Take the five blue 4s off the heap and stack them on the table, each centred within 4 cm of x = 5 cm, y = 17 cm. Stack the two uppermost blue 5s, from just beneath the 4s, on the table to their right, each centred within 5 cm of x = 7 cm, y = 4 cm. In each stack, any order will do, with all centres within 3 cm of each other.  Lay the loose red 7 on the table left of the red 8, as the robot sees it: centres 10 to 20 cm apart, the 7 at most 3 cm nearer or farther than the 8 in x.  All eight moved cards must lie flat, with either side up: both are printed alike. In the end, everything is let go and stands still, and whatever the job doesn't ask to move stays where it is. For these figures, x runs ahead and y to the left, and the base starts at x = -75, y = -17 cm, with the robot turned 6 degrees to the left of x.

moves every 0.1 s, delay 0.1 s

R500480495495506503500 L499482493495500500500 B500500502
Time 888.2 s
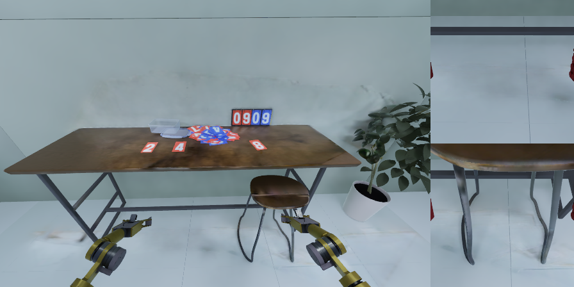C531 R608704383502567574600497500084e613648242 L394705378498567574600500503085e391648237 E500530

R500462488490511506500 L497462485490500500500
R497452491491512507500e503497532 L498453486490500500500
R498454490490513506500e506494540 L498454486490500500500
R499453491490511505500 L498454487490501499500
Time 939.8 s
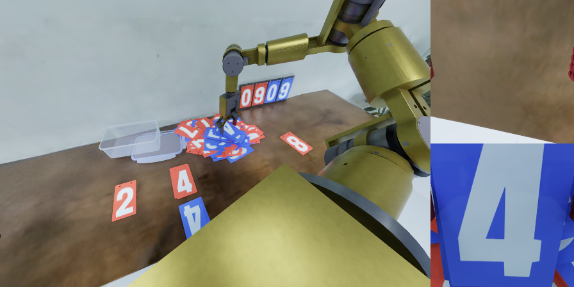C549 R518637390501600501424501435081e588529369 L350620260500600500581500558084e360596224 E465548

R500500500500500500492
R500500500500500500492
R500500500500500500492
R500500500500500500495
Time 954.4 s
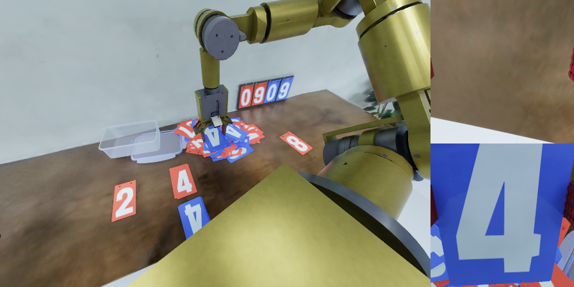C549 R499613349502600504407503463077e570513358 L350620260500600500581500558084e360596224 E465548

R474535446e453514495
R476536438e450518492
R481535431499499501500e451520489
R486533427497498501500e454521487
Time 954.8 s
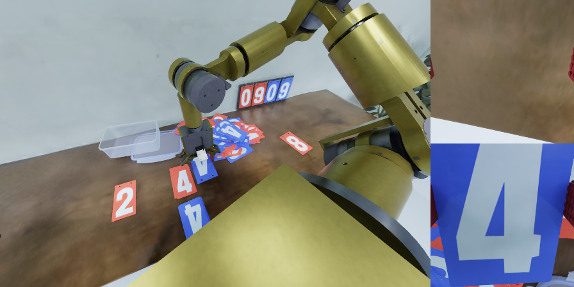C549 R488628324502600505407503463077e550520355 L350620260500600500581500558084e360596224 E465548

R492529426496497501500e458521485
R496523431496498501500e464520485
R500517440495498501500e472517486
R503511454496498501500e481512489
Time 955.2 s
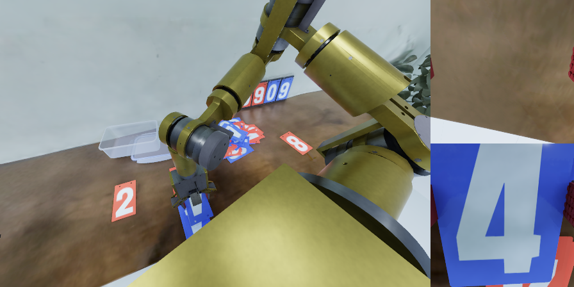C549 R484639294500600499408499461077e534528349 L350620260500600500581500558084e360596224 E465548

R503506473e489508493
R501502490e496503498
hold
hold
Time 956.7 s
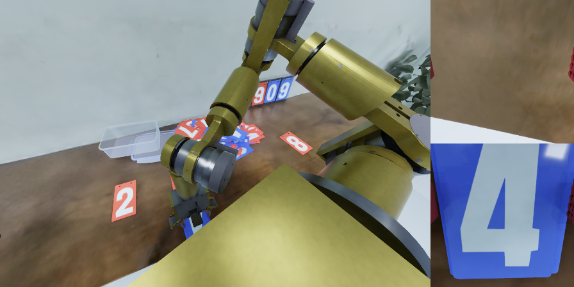C549 R485642284499600496408497460081e528532346 L350620260500600500581500558084e360596224 E465548

R500502500
R500502500
R500502500
R500502500e499507502
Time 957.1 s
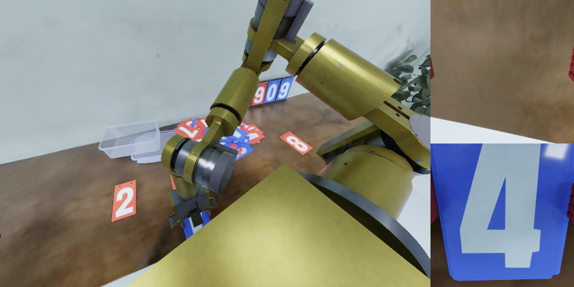C549 R485643284499600496408497460081e528532346 L350620260500600500581500558084e360596224 E465548

R500502500e499507503
R500502499
R500502500
R500502500
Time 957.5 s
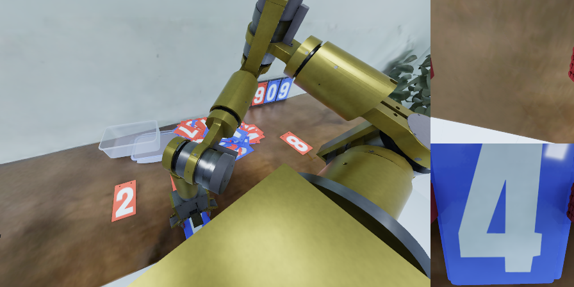C549 R485644284499600496409497460081e528534347 L350620260500600500581500558084e360596224 E465548

R500502500
R500502500
R500502500
R500502500
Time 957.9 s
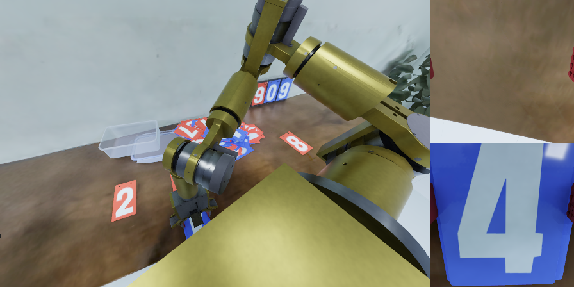C549 R485644284499600496408497460081e528535347 L350620260500600500581500558084e360596224 E465548

R500502500
R500502500
R500502500
R500502500e499507502
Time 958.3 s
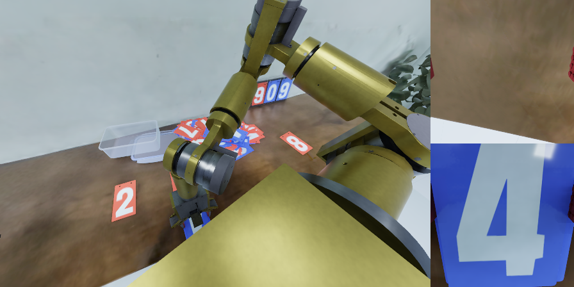C549 R485645284499600496408497460082e528535347 L350620260500600500581500558084e360596224 E465548

R500502500e499508502
R500503499
R500503499
R500500500
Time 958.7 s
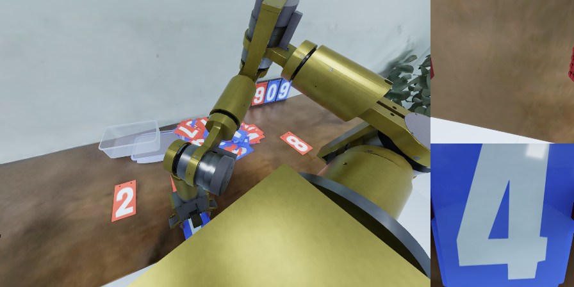C549 R484645284498600496408497460085e527537348 L350620260500600500581500558084e360596224 E465548

R500500500
R500500500
R500499500
hold
R500494500
R500488501
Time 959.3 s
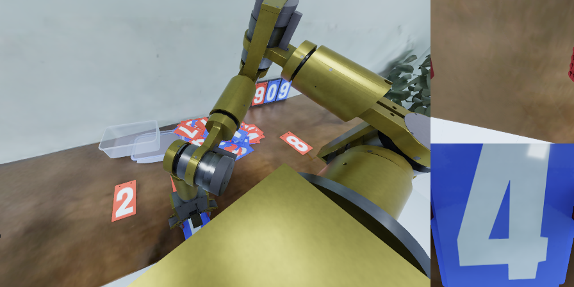C549 R484645284499600496408497460085e528536348 L350620260500600500581500558084e360596224 E465548

R506474513502500499500
R513462526505499498500
R516461535506499498500
R518466540506500498500
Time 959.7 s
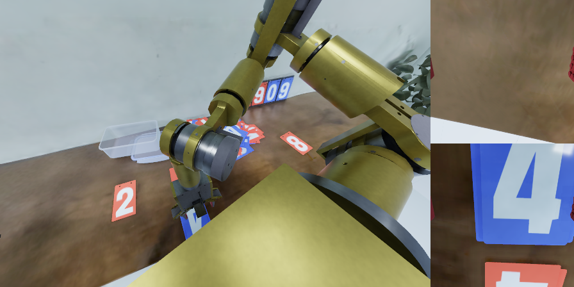C549 R490632293502600502409503458084e535529350 L350620260500600500581500558084e360596224 E465548

R520468543505500498500
R521470543505500497500
R520470543506500497500
R520470543506500498500e534479504
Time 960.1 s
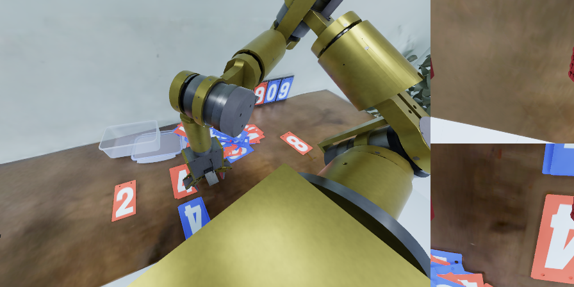C549 R498620310506599510410510458084e546521354 L350620260500600500581500558084e360596224 E465548

R521470543505500498500e536479503
R521469544505500498500
R521470544506500498500
R521470543506499497500
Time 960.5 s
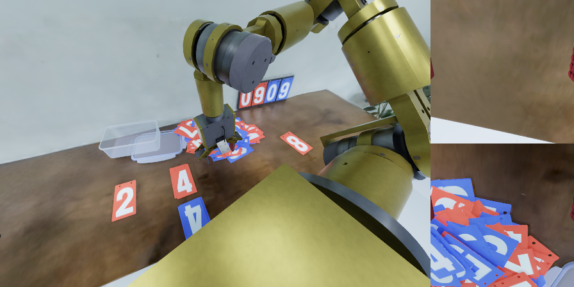C549 R507607329510598518411517458084e560514356 L350620260500600500581500558084e360596224 E465548

R521470542505500497500
R521470542505500498500
R511483524503500499500
R502497505e505495497
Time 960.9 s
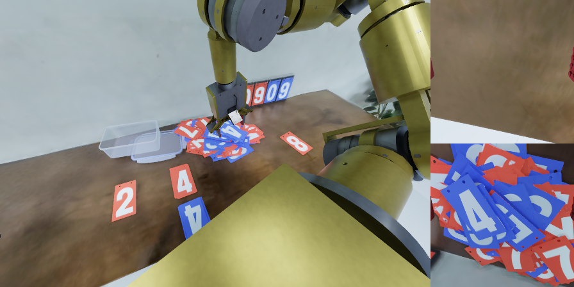C549 R516595346514596526412524459084e571512357 L350620260500600500581500558084e360596224 E465548

Re503496497
hold
hold
hold
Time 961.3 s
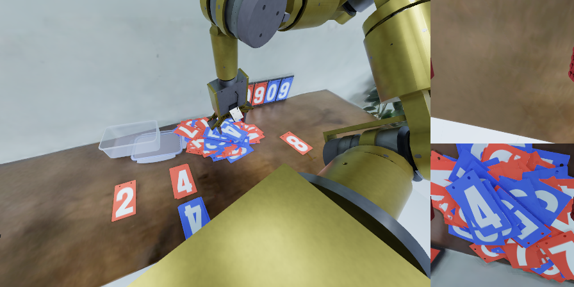C549 R516594348514596526412524460084e573511357 L350620260500600500581500558084e360596224 E465548

R500501500e502500500
R499505502498498500500e504501502
R498510506496496500500e507504504
R498514509494495500500e509506506
R498518512493494500500e510507507
R499521516493493500500e512508508
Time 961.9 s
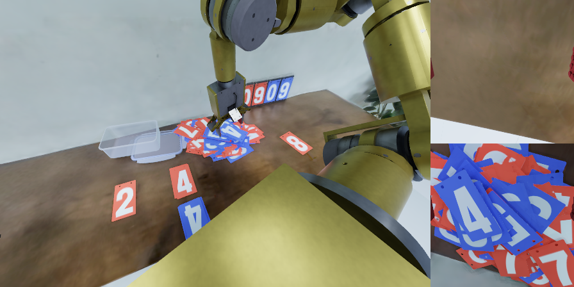C549 R515599350512597520415521451084e575512358 L350620260500600500581500558084e360596224 E465548

R499524519492492500500e513510508
R500527521492491501500e514511508
R503529524493491502500e517511508
R505530527493491502500e517511508
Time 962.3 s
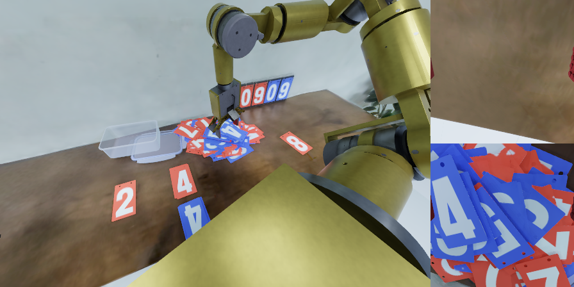C549 R514611360509599509425512435084e581517362 L350620260500600500581500558084e360596224 E465548

R507530528494490502500e516511507
R509530529496490503500e517511506
R512530529497491503500e517510505
R514529528497491502500e514509504
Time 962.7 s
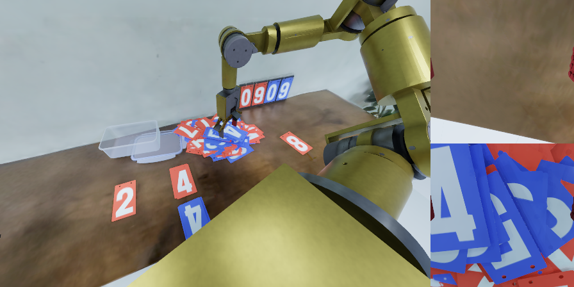C549 R517623371504600504435505424084e587521365 L350620260500600500581500558084e360596224 E465548

R514526526498492501500e512509504
R514522523499493501500e511508503
R513518518500494501500e511506502
R510513514500496501500e508504501
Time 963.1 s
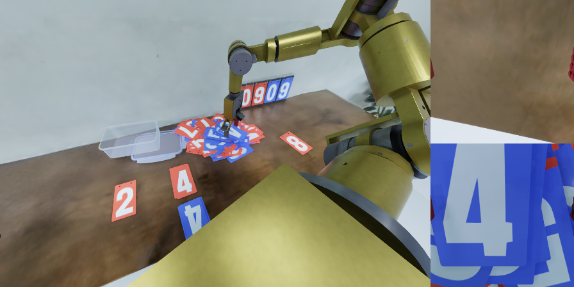C549 R522633382502600501445502417084e592525366 L350620260500600500581500558084e360596224 E465548

R506508508e505502500
R503503502e502500500
hold
hold
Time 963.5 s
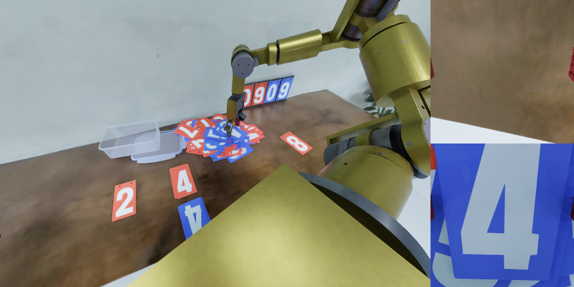C549 R524636385501600501447502415084e594526367 L350620260500600500581500558084e360596224 E465548

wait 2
R500501500
R499502500
R499502500
R500502500
R500502500
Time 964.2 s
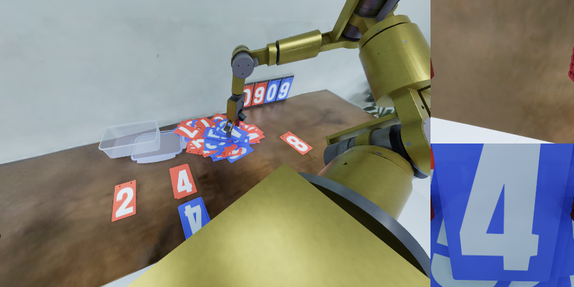C549 R524637385501600501447501415084e594526367 L350620260500600500581500558084e360596224 E465548

R500502500
R500503500
R500503500
R500502500
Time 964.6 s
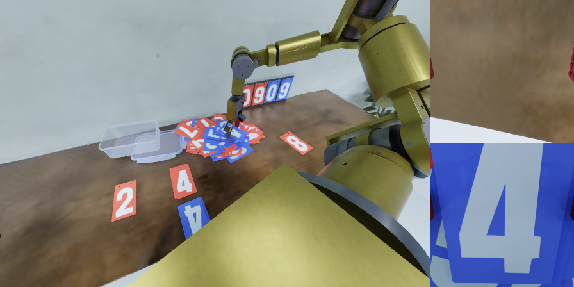C549 R524638385501600501447501415084e594526367 L350620260500600500581500558084e360596224 E465548

hold
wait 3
R500500500500500500495
R500500500500500500495
R500500500500500500492
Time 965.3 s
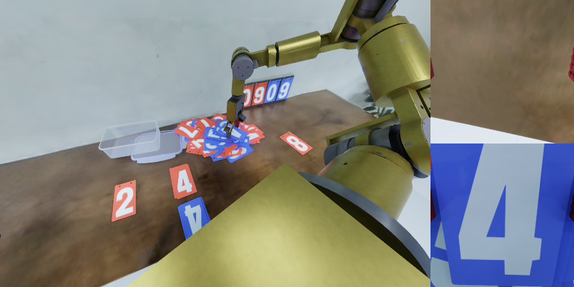C549 R524638385501600501447501415081e594526367 L350620260500600500581500558084e360596224 E465548

R500500500500500500492
R500500500500500500495
R500500500500500500492
R500500500500500500495
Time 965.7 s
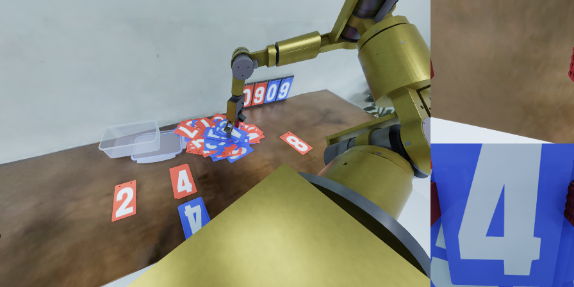C549 R524638385501600501447501415077e594526367 L350620260500600500581500558084e360596224 E465548

R500500500500500500495
R498494499500500500506
R496488499
R491474487500504500500
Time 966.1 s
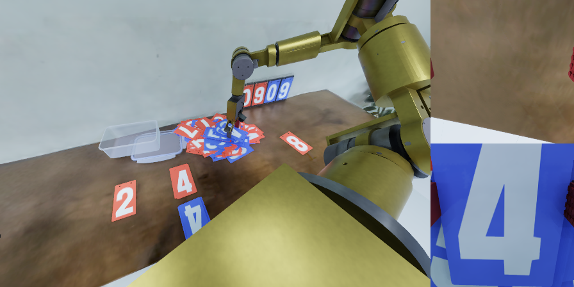C549 R524637385501600501447501415077e594525367 L350620260500600500581500558084e360596224 E465548

R488462474500508500500
R485462465500512501500
R483466460501517501500
R482467457501518501500
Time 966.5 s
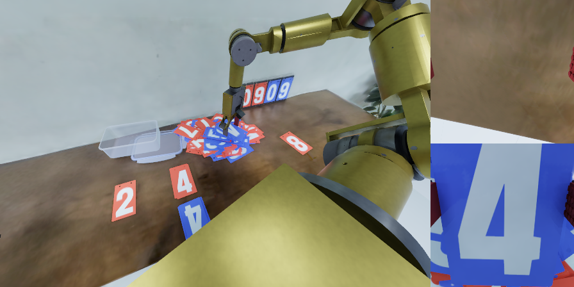C549 R519623372500600500433501426077e592518362 L350620260500600500581500558084e360596224 E465548

R482469457500517501500
R482469457500517500500
R482469457500518500500
R489483476500509500500
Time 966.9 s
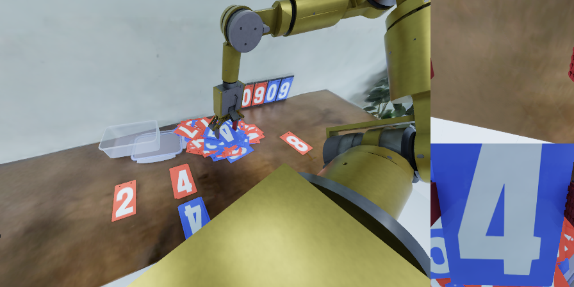C549 R512609353500600500414500449077e587508355 L350620260500600500581500558084e360596224 E465548

R497496495
hold
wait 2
R499502499501500500500e498500500
R495508495502501499500e489502502
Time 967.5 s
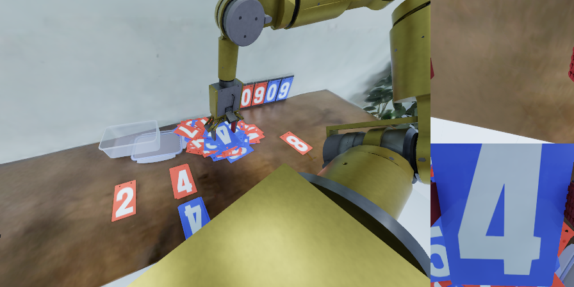C549 R510606349500600500412500453077e583505352 L350620260500600500581500558084e360596224 E465548

R489516489503502497500e476505504
R484523482503502496500e464509505
R480529474503501496500e456513505
R476534465503501497500e450518504
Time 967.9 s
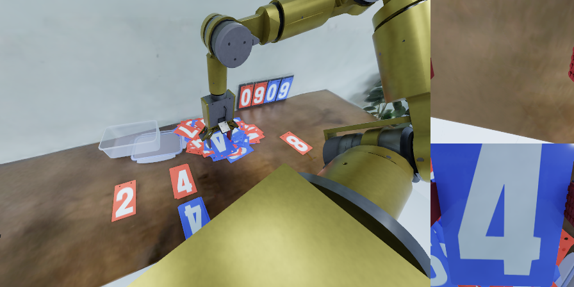C549 R504614343504600505410506456077e572508354 L350620260500600500581500558084e360596224 E465548

R474537455502501499500e447523502
R474537445e446527499
R476535437499499501500e447531495
R479531431497500502500e451533492
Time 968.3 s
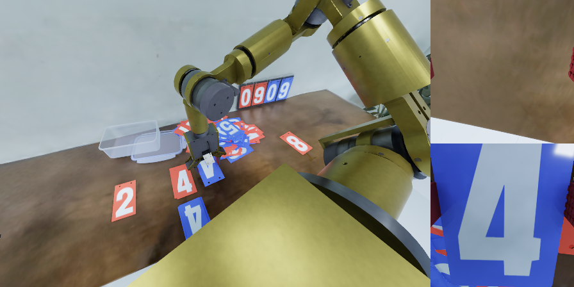C549 R493629323505600508409508459077e551518354 L350620260500600500581500558084e360596223 E465548

R482526429496500503500e456533490
R487521433495500504500e463530489
R492514441494500503500e471525489
R495509454495500502500e479519490
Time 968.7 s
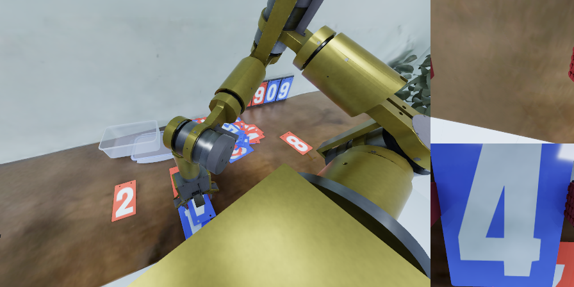C549 R486639294500600501408500460077e533530350 L350620260500600500581500558084e360596224 E465548

R497505472497500501500e487511494
R500501489e495504498
R500500498
hold
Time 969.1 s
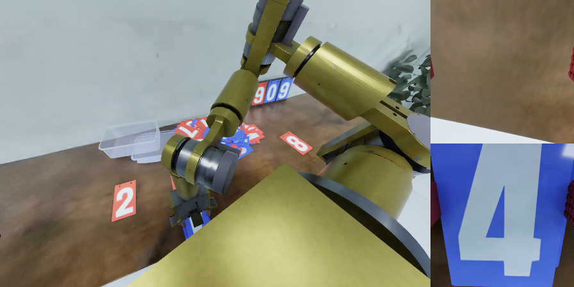C549 R485641284498600497408497460077e528535347 L350620260500600500581500558084e360596224 E465548

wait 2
R500501500
R500502500
hold
R500501500500500500514
R500502500500500500506
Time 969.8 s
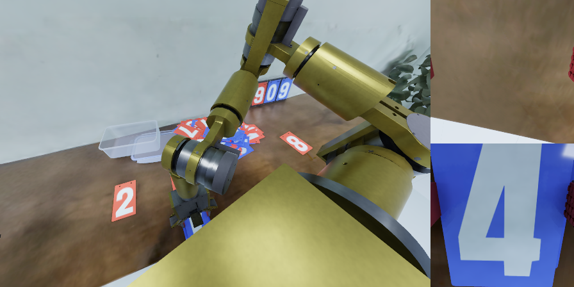C549 R485641284498600497408497460078e528535347 L350620260500600500581500558084e360596224 E465548

R501502500500500500505
hold
R500501500
R500502500
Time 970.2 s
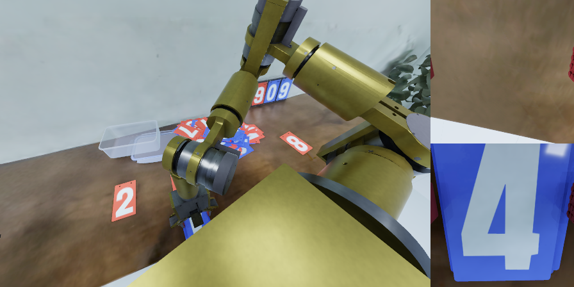C549 R485642284498600497408497460081e528535347 L350620260500600500581500558084e360596224 E465548

R500502500
R500502500
R500502500
R499502500
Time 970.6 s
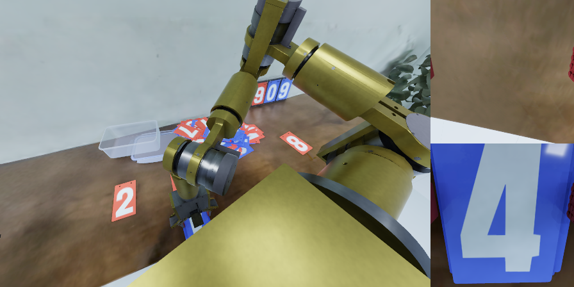C549 R485642284498600497408497460081e528536347 L350620260500600500581500558084e360596224 E465548

R500502499
R500502499
R500502500
R500502500
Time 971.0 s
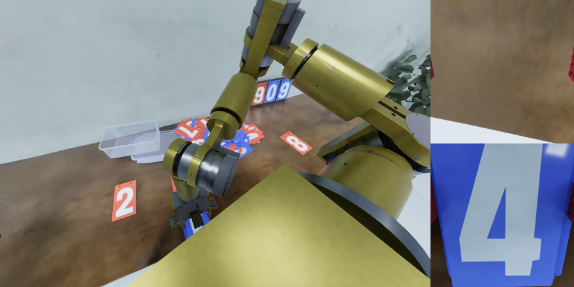C549 R485643284498600497408497460081e527536347 L350620260500600500581500558084e360596224 E465548

R500502500
R500502500
R500502500
R500502500
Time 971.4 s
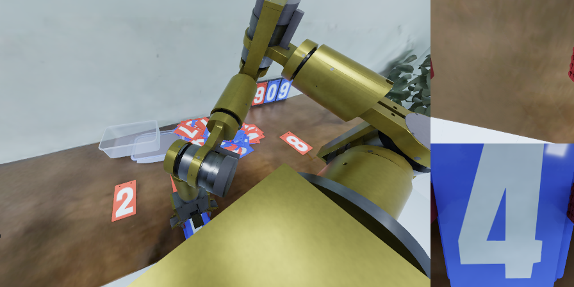C549 R485644284498600497408497460081e527537347 L350620260500600500581500558084e360596224 E465548

R500502500e499507502
R500502500e499507502
R500502498
R500502499
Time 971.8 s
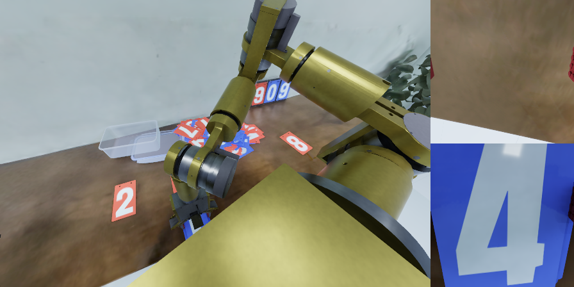C549 R485645284498600497408497460082e527538348 L350620260500600500581500558084e360596224 E465548

R500502500
R500500500
hold
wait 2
R500494500
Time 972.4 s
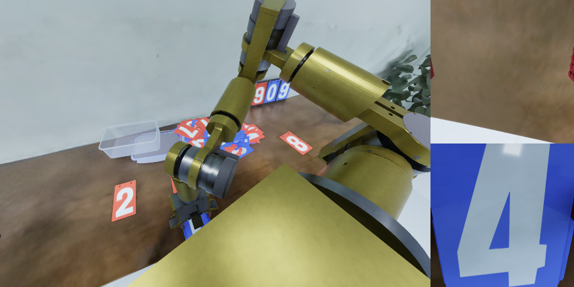C549 R485645284498600497408497460084e527538348 L350620260500600500581500558084e360596223 E465548

R500488500
R506474513502500499500
R513462526505499498500
R516462535506499498500
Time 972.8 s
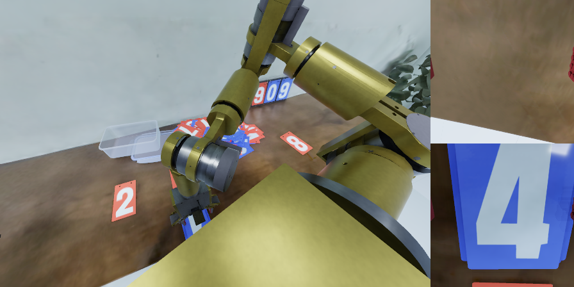C549 R487637287500600500409500459084e530534348 L350620260500600500581500558084e360596223 E465548

R519466540505500497500
R520469542505500497500
R520470543505500498500
R520470544506500498500e535478508
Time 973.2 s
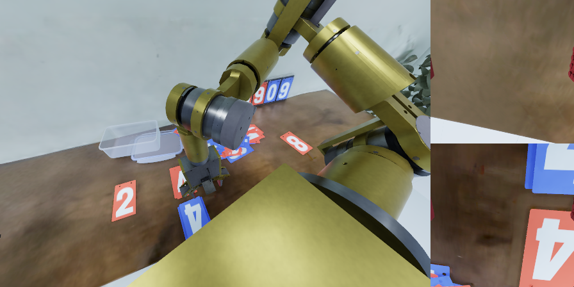C549 R496623305505600508409508458084e541525353 L350620260500600500581500558084e360596223 E465548

R520470543506500498500e534478505
R520469543505500498500
R521470543505500497500
R521470543505500497500
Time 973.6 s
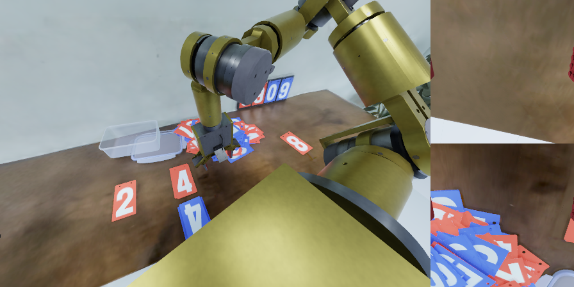C549 R505609324509598517410515458084e556517356 L350620260500600500581500558084e360596224 E465548

R521470543505500498500
R521470542506500498500e531487499
R521470542506500497500e529488498
R512483524503500499500
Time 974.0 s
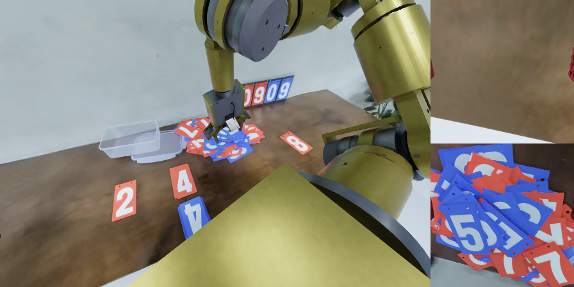C549 R514596343513596526412523459084e567513357 L350620260500600500581500558084e360596224 E465548

R502497504
hold
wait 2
R499502502499500500500e500502501
R496508505496499500500e503505504
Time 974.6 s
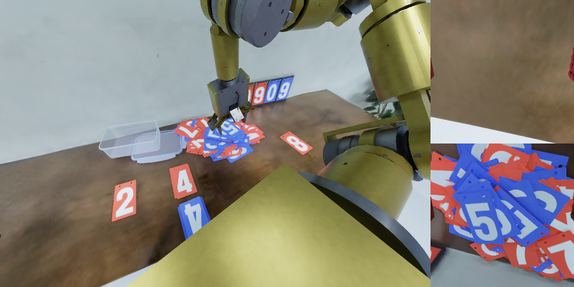C549 R516593347513595527412524459084e572513358 L350620260500600500581500558084e360596224 E465548

R493514509493498501500e506508507
R492521515491498501500e510512510
R492526522490497502500e512515511
R492531528490497503500e515517513
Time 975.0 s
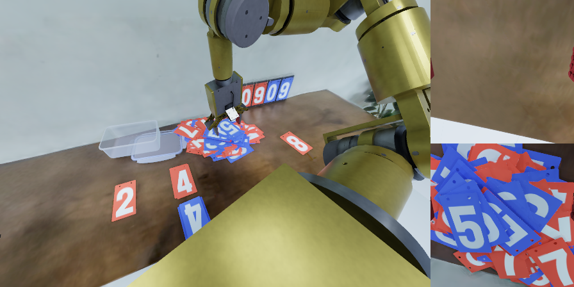C549 R513600352511598517413518453084e574516361 L350620260500600500581500558084e360596224 E465548

R495535535491497504500e516519513
R499538541492497504500e518519512
R505540546494497503500e517519511
R511541547496497503500e518519509
